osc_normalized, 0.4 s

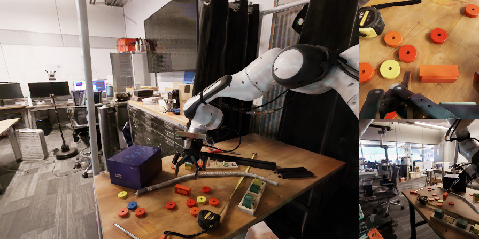R 604 15 64, -25 66 -71, 93 36 0, 81. Camera 132 481 487, 71 -66 -25, -69 -72 -3

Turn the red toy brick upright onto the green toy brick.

[-0.013, 0.053, -0.117, 0.000, 0.000, 0.000, -0.99]
